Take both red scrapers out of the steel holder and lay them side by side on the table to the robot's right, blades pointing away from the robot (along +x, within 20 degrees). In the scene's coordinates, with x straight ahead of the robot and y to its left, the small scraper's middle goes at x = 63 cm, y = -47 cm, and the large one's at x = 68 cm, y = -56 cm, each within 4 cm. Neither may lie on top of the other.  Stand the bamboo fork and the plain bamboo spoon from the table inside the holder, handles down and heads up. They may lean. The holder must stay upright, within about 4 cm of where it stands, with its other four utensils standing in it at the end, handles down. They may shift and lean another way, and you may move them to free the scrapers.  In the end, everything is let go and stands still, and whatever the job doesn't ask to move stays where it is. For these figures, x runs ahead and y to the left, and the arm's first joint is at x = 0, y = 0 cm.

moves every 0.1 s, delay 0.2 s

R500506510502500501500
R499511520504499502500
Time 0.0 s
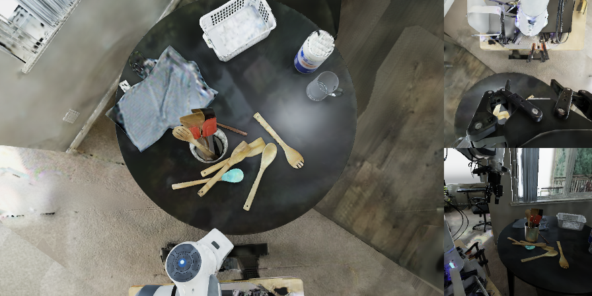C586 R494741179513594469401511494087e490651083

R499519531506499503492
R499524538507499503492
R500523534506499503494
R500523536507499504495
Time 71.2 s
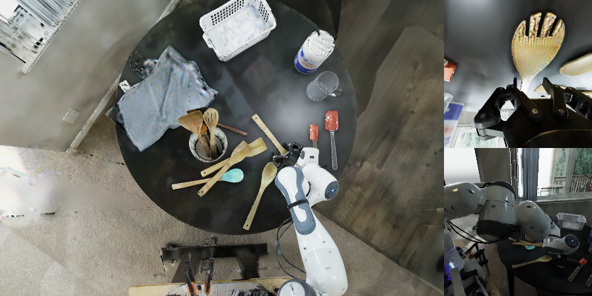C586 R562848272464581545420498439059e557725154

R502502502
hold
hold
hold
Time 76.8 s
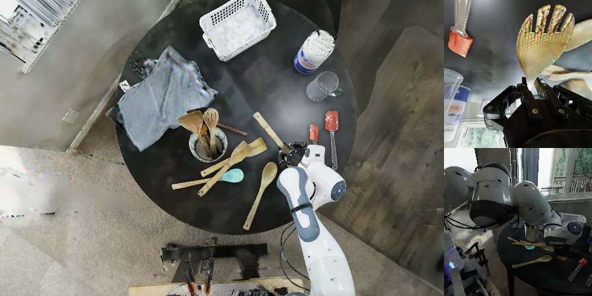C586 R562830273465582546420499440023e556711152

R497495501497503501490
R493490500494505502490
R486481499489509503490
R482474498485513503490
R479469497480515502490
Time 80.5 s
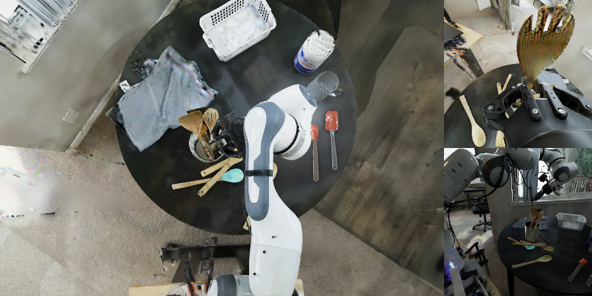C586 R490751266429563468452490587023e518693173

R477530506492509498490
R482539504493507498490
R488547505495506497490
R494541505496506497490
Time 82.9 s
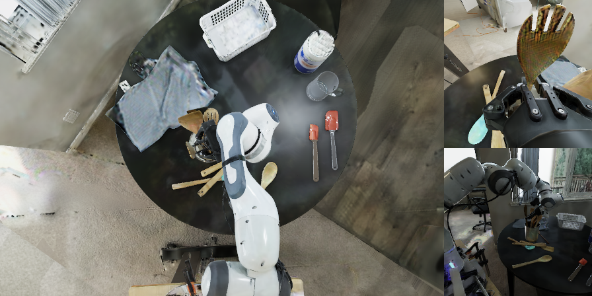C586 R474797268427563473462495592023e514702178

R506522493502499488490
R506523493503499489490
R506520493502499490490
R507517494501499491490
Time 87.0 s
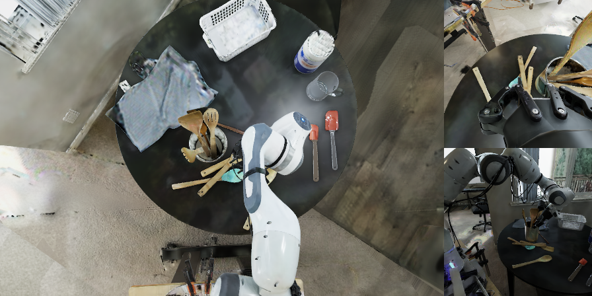C586 R513797251448577463440498580042e520692172

R522504470501489501500
R525505469501488501500
R529508466502486500500
R522506474502490501500
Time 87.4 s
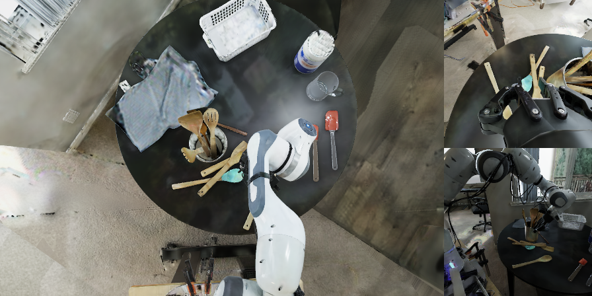C586 R521799243452578459434498575042e522690170

R522512476503489501500
R523518477503488500500
R526524475503486500500
R518519482502489500500
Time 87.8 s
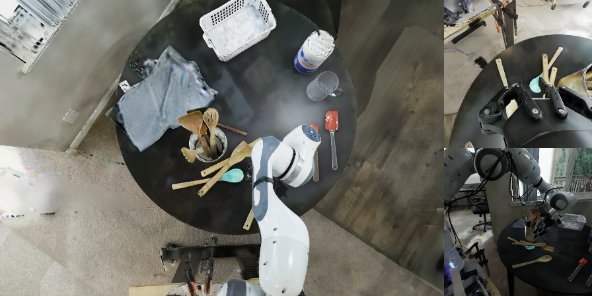C586 R529803234458578454426499567042e523688168

R516525487502489501507
R515532492503488501507
R517541493503487500505
R516550496502487500504
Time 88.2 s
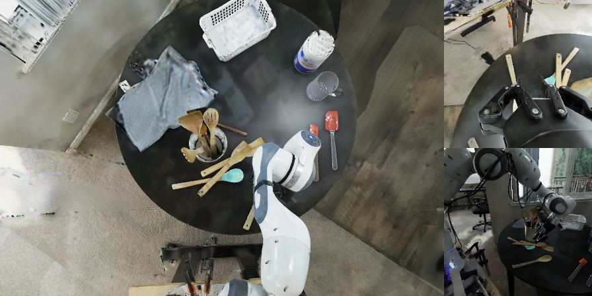C586 R536809228464580451419500559046e524689168

R514553499502487501500
R512552502502488501500
R509539505501491501500
R508533508501492501500
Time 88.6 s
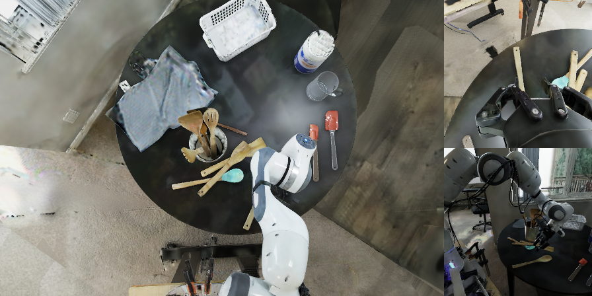C586 R540821225471581449414501550053e525693170

R508529510501493501500
R508527510502493501500
R507526509502494501500
R506523508501494501500
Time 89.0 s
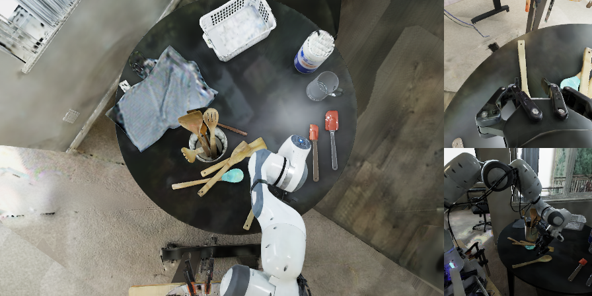C586 R542830225474581448411501545053e525699173

R505518508501495501500
R504516508501496501500
R504515508501497501500
R504516507501497501500
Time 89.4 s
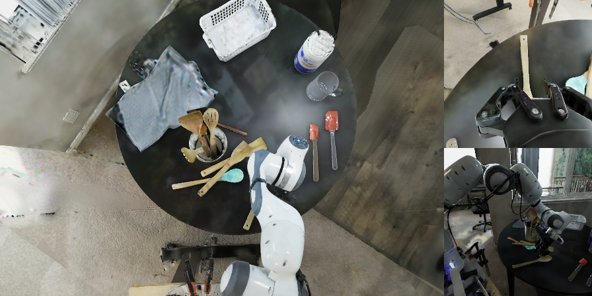C586 R542835225476581447410501543053e526702174

R503517507501497501500
R503518507501497501500
R503515507500497501500
R503512507500497501500
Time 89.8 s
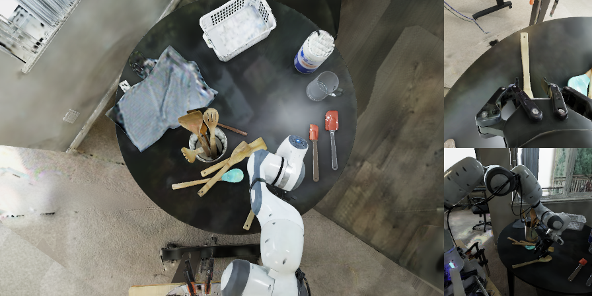C586 R543837225476582448410501543053e526703175

R503510507500497501500
R503508507500497501500
R502507506500497501500
R502507505500497501500
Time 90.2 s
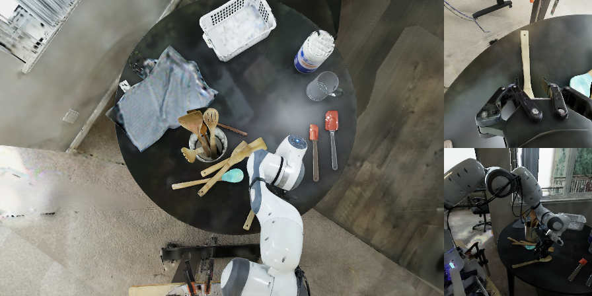C586 R543838226476582448410501543053e526705175

R502506504
R501504502
hold
hold
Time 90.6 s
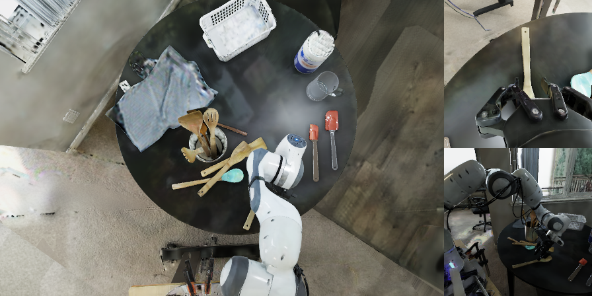C586 R543840227477582448409500541053e525707176

R500498500
R500498499
hold
hold
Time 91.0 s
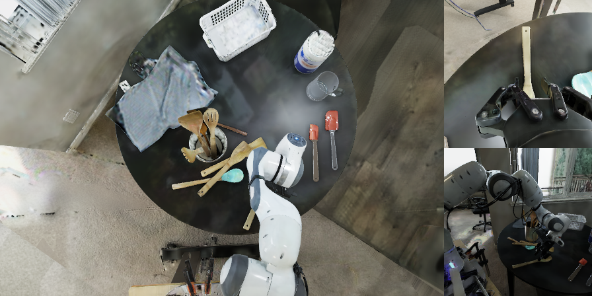C586 R544841227477582447408500540053e525708176

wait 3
R498505495
R497510492
R496512491500501500500
R496515492
R497515495
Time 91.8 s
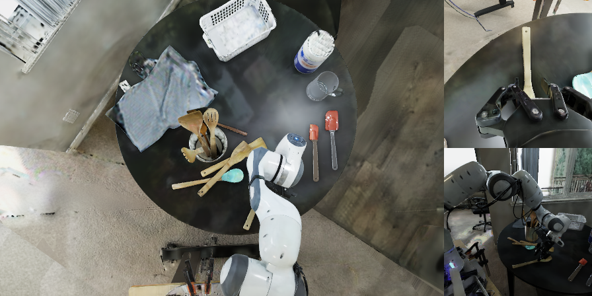C586 R543841226477581446408500540053e526709176

R498514498
R499511499
R499511501
R500511502503501499500
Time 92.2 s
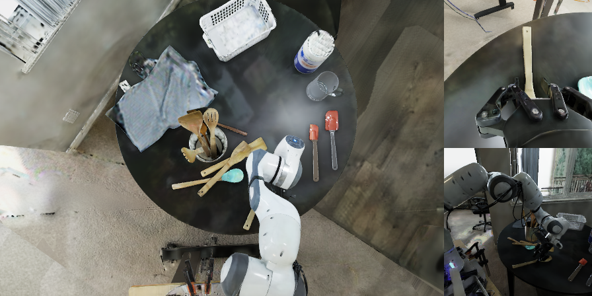C586 R542845224476580445408500540053e526710177

R500512502503501499500
R500511502
R500509502
R500507502
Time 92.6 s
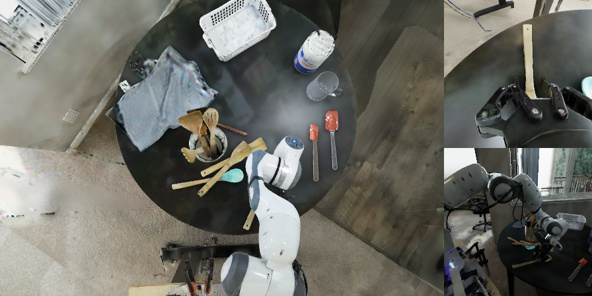C586 R542847224476581446408500540053e526711177

R500505503
R500504503
R500504503
R500504503
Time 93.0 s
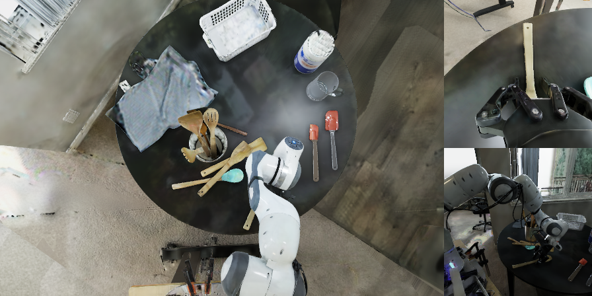C586 R542848224476581446409500540053e526712177

R499503502
R499502500
R498501499
R498500499
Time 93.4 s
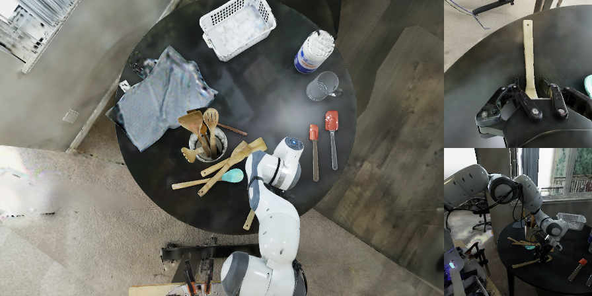C586 R543849225477582447409500540053e526712177

hold
hold
R499499499500501501460
R499499499500501501460
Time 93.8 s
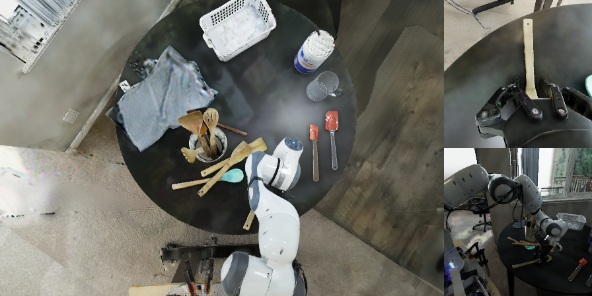C586 R543849225477582447409500540053e526712177

R499499499500501500460
R499500498500501500460
R499501498499501500470
R499501498499501500476
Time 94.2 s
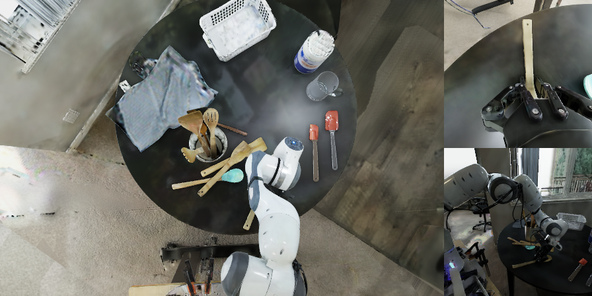C586 R543848225477582448409500541026e526711177

R499501498499501500477
R499501498499501500477
R499501498
R499501498
R499501498
R499501498
R499493498
R499484498
R499471498
R500459498
R500451498
R499449496
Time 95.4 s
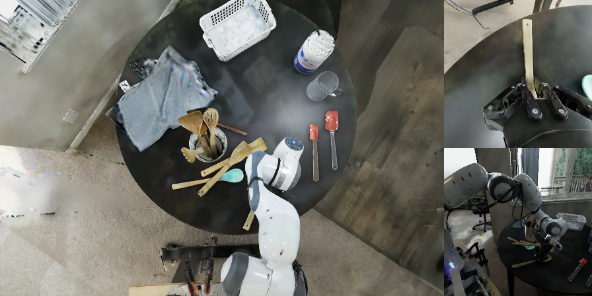C586 R543847225477582448409500541023e526710177

R498455495
R496463494
R496474494
R495483494
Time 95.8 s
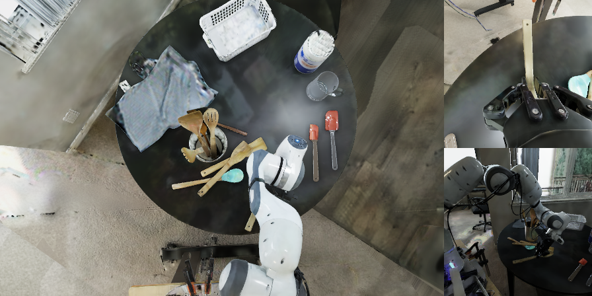C586 R544836226478583448409501541023e525703175

R495488495
R496490496
R496490497
R497490498
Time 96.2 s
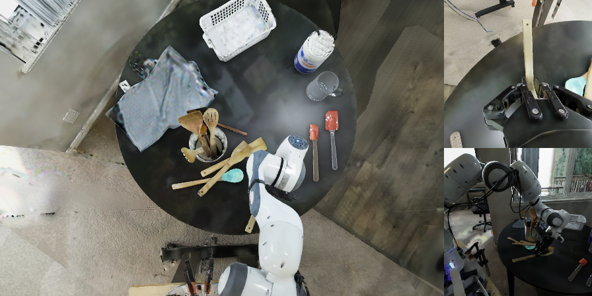C586 R543833225478582448408501540023e524699174

R498490499
R498492500
R499496500
hold
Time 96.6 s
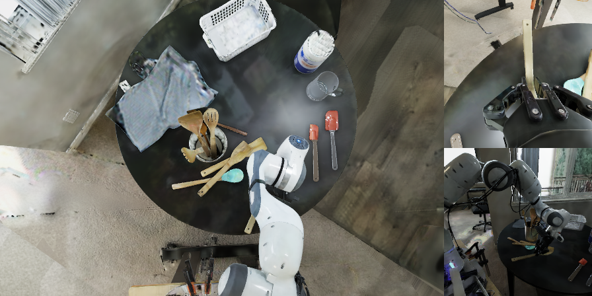C586 R543831225477582447409500541023e524699173

hold
R499502500
hold
hold
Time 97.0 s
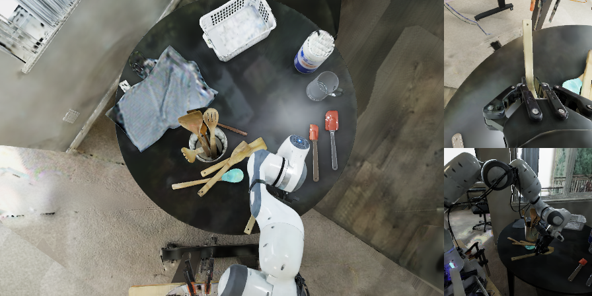C586 R543830224476581447409500541023e524698173

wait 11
R497493507504497500490
R494486512507495501490
R489472521513491501490
R486460525517488501490
R482448527520485501490
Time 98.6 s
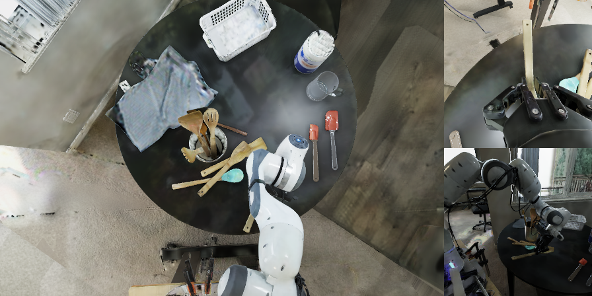C586 R541829227476583450408498540023e524697173

R480442527521484501490
R478440526522483501490
R478441525523483502490
R478442524523483502490
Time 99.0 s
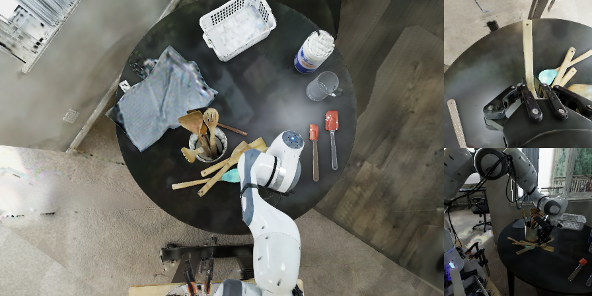C586 R537818238480590462405492530023e521688169

R479444524523482502490
R479445524523482501490
R479445525523482501490
R478445526523483501490
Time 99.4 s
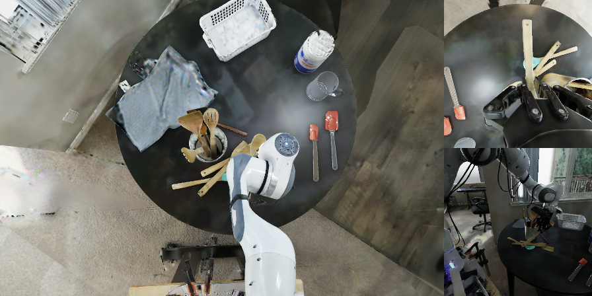C586 R529799251483597484402485510023e516674160

R479445527523483500490
R480445527523482500490
R480446527523482500490
R476447528523482500490
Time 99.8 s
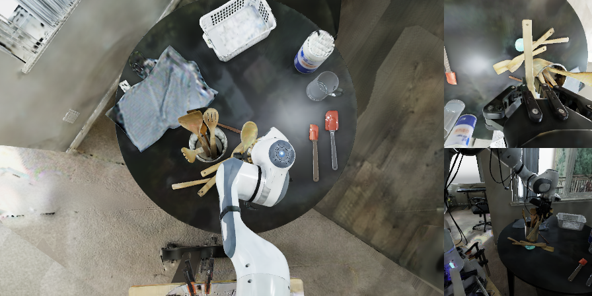C586 R522783263482598504402483492023e512667153

R472449530523483499490
R467460525520485499490
R464471521517487499490
R463479517514489498490
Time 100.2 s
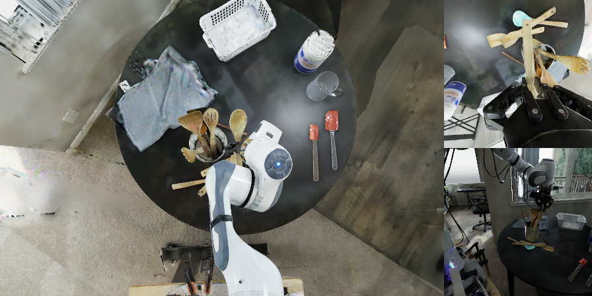C586 R513767274479595524405485473023e509662148

R474487510510492498490
R473491509508493498490
R469492510508494498490
R462493512509493498490
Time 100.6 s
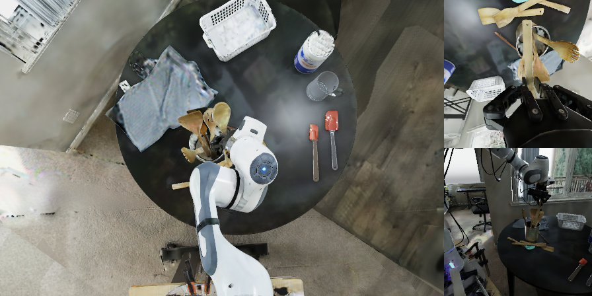C586 R503761280476591533407488464023e507661147

R461506512509493498490
R463519510508494498490
R477534505506495498490
R489545502504496499490
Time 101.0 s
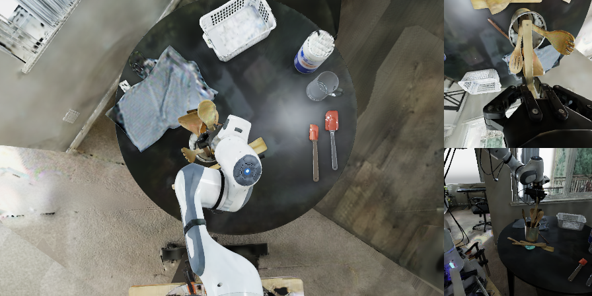C586 R491760284474589539409492459023e505662148

R499536501503497499490
R503537501503498499490
R503537501503498498490
R502528501503498498490
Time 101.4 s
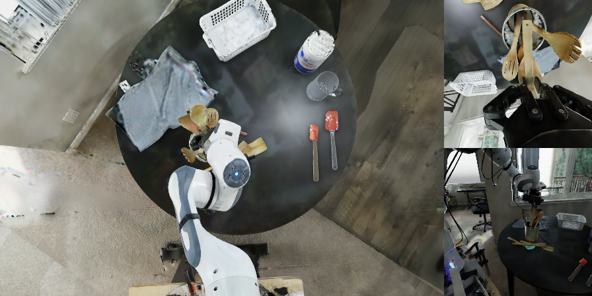C586 R486772283473588540410492457023e506664152

R502533501502497498490
R501538502502497498490
R501530502503497498490
R501533503503497497490
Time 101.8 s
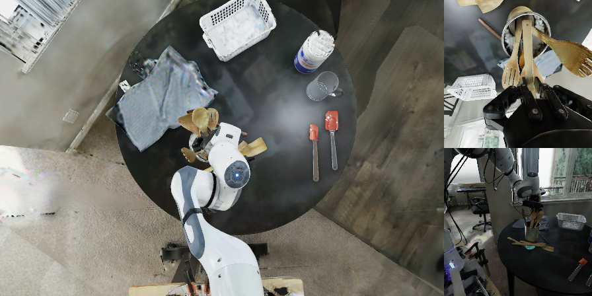C586 R486781283473588540410492457023e508668156

R501532503503497497490
R500529503502497497490
R501527502502497497490
R503524502502497497490
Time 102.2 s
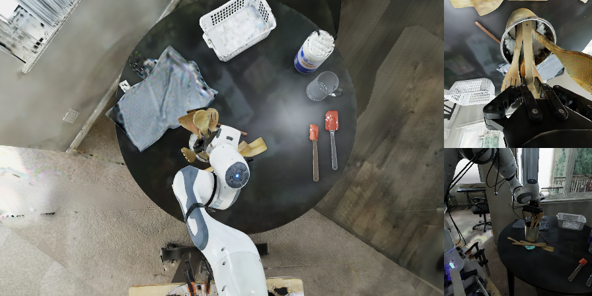C586 R486791282472587540410491457023e510672160

R504520503503497496490
R504516503503497496490
R504514503502497496490
R503512503502497496490
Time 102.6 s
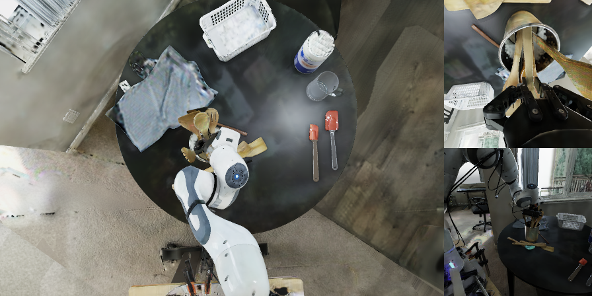C586 R486797282472587540410491457023e512675163

R503511503502497496490
R503511503503497496490
R503512503503497496490
R503509503502497496490
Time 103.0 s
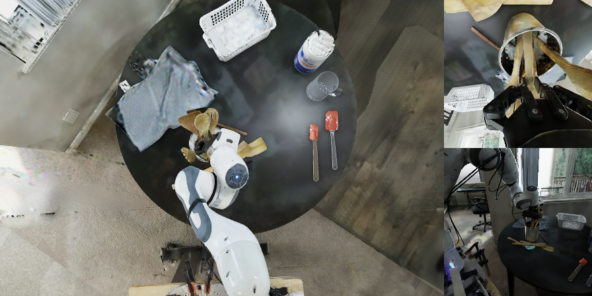C586 R486801281472587540410491457023e512677164

R503507503502497496490
R503504504502497496514
R503502504502497496512
R503502504502497496512
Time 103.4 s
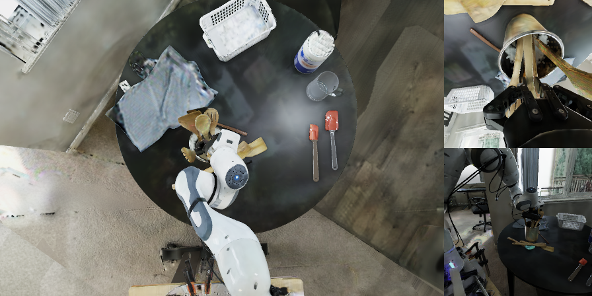C586 R486803281472587540410491458023e513678165

R503502504502497496505
R502502504502497497500
R501501503502498498500
R501500503
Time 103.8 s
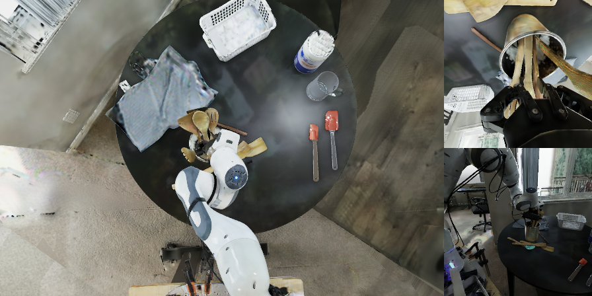C586 R487803281473587541410493456035e512678165

R501501502
hold
hold
hold
